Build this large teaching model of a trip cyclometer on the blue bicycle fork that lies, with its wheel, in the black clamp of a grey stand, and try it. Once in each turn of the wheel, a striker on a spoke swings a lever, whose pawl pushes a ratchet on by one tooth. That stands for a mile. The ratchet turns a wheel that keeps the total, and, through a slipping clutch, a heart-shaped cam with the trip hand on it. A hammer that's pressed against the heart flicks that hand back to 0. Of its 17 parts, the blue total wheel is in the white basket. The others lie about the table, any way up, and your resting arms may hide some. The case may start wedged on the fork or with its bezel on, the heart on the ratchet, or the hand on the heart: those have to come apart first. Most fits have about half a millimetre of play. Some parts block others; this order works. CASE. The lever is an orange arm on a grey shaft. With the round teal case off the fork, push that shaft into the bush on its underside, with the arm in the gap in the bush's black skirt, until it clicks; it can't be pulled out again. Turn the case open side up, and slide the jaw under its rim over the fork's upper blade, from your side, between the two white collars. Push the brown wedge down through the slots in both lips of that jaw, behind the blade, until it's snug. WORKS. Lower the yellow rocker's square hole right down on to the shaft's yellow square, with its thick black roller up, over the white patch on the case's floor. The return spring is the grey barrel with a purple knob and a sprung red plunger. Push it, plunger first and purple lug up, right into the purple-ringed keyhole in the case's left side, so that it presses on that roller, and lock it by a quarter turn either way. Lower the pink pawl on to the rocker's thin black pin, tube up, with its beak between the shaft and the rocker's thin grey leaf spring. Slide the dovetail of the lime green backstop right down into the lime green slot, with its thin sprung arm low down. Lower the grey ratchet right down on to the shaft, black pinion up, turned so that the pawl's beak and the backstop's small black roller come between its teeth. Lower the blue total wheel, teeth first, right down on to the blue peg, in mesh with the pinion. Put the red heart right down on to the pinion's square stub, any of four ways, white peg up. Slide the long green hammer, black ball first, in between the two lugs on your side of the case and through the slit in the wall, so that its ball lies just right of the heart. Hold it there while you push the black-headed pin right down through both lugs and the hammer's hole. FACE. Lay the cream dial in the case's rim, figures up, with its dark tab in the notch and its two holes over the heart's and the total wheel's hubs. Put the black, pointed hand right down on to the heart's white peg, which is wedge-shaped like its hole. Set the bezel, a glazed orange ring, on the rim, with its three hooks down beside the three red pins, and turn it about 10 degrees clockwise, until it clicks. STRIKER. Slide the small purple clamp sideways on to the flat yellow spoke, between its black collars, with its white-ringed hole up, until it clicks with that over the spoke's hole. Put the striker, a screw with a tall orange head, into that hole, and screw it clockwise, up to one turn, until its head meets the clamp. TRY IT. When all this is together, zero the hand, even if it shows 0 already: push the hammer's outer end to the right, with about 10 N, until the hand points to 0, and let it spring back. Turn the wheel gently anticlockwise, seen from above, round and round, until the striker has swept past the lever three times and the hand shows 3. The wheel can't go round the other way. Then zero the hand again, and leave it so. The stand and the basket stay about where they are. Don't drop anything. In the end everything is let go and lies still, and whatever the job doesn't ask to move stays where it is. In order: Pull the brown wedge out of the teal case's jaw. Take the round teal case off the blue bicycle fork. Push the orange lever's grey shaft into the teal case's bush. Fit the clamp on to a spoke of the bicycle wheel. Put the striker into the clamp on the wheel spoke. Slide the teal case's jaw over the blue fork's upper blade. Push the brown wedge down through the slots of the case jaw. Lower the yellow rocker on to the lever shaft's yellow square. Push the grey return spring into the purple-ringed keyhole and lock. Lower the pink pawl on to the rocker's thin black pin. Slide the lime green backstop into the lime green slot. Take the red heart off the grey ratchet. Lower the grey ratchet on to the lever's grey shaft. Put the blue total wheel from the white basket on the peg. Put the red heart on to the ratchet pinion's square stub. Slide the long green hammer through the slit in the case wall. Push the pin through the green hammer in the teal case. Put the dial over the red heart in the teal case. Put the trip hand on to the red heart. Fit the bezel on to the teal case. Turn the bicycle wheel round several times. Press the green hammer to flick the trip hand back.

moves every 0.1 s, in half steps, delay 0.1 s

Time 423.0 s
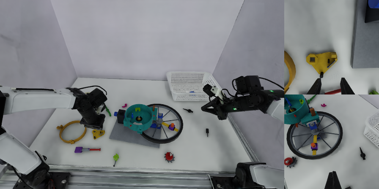C541 R571617359439567543557500582000 L447652357509599515598495479024

L492508503503496508500
L490506503503496508500
L491506501503496508500
L491506501503496508500
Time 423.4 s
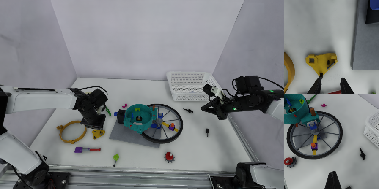C541 R571617359439567543557500582000 L447652357508599515598495480024

L491506501502498507500
L492506499502498505500
L492504499
L494502498
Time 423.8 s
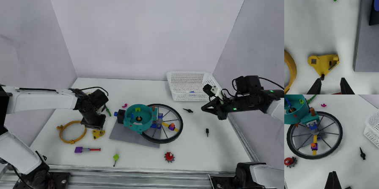C541 R571617359439567543557500582000 L446653358505598517598498481024

hold
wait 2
L502508501
L501518503
L502528505
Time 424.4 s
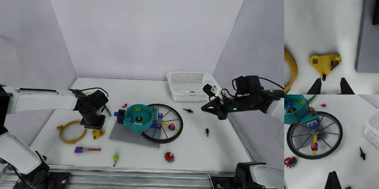C541 R571617359439567543557500582000 L445654357504598517598499482024

L503534508
L503526508
L503518508
L503508508
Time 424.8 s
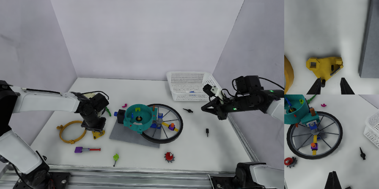C541 R571617359439567543557500582000 L445658357504599516598499482024

L502506507
L500510504
L499514504
L499516504
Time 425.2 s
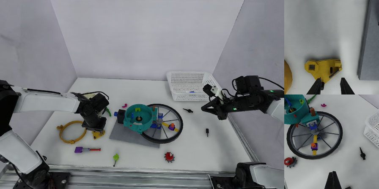C541 R571617359439567543557500582000 L446658358505598518598498482024

L499516504
L500516504
L500516506
L500516506
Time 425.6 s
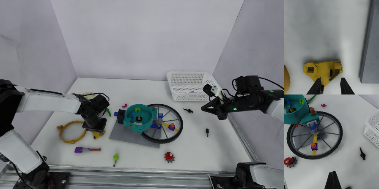C541 R571617359439567543557500582000 L446660358505598517598499482024

L498514506
L498514506
L498514506
L498512506
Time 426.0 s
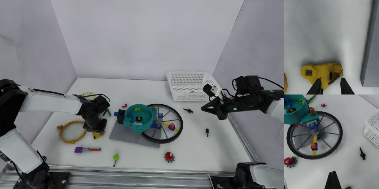C541 R571617359439567543557500582000 L446662358505598517598499482024

L499510504
L499506504
L499504504
L497504503
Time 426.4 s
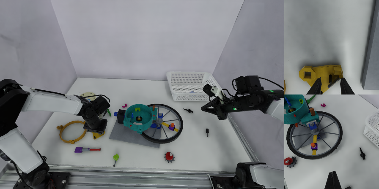C541 R571617359439567543557500582000 L446663359505598518598498482024

L497504503
L497504501
hold
hold
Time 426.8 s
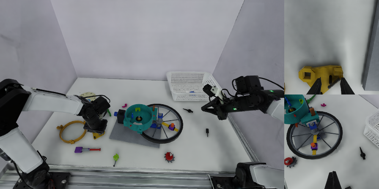C541 R571617359439567543557500582000 L446663359505598517598499482024

hold
L497500501498502499476
L500500500498502499476
L501500498498502499488
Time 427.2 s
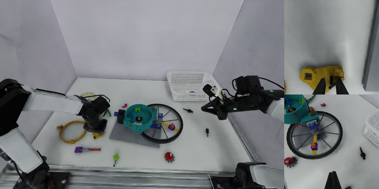C541 R571617359439567543557500582000 L446663359504598517598499481008

hold
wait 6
L503466499
L506430502
L523396513500506500497
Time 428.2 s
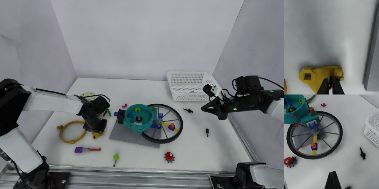C541 R571617359439567543557500582000 L445663359504599516598499481004

L543368527503510499497
L554356527503516499497
L552358515499518502497
L545374494495522507497
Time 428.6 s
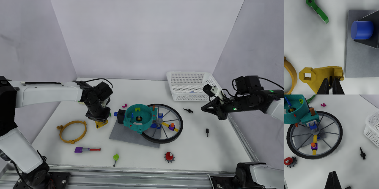C541 R571617359439567542557500582000 L453644366508598520597497477004

L538386478492524510497
L542398467491530512497
L552402464492534510497
L563422464492538510497
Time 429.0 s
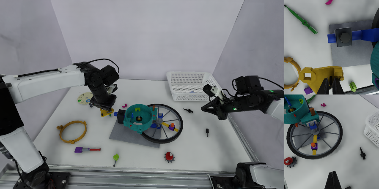C541 R571617359439567542557500582000 L462626367510598519594497466004

L567442463492540510497
L555462467495536509497
L560474467495538509497
L567478470498540506497
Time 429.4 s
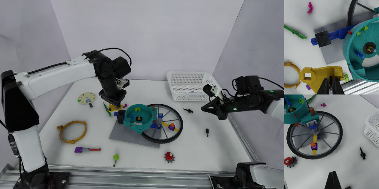C541 R571617359439567542557500582000 L474617365511598516586498450004

L564480477499536504497
L571492471499538502497
L571498465499538502497
L564498466499536502497
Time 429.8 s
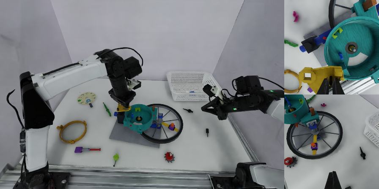C541 R571617359439567542557500582000 L485616363512598513576499436004

L571500460502538501497
L569502458502536501497
L565502458502534501497
L557508462501530498497
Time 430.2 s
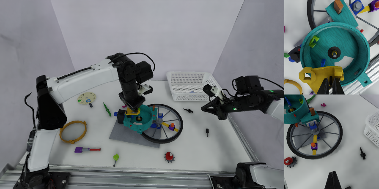C541 R571617359439567542557500582000 L496618358513599511564500423004

L542512469501524498497
L530514477501520498497
L527510485503514497497
L524516488501510498497
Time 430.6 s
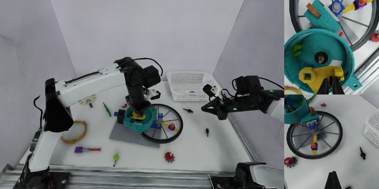C541 R571617359439567542557500582000 L501620354514599509555500417004

L519522490501508498497
L514524492
L513524494
L515514495502502494497
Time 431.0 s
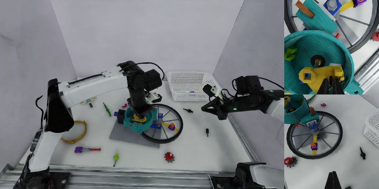C541 R571617359439567542557500582000 L502624354512599508553500415004

L517506496503502493497
L515498495503502493497
L513490494505502493497
L510490491503502493497
